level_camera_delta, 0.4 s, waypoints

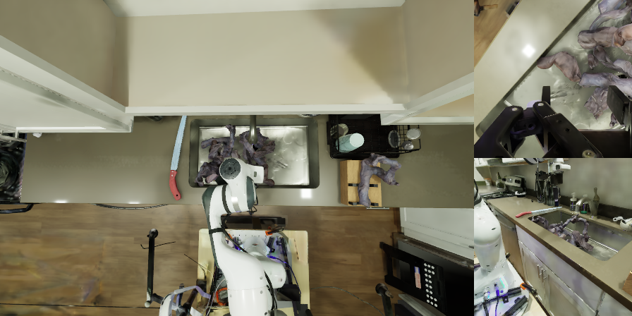R 3 979 -1, 18 98 -9, -65 19 73, 61. Camera 1150, -6 99 10, 100 6 0

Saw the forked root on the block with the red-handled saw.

R418523495489482510499
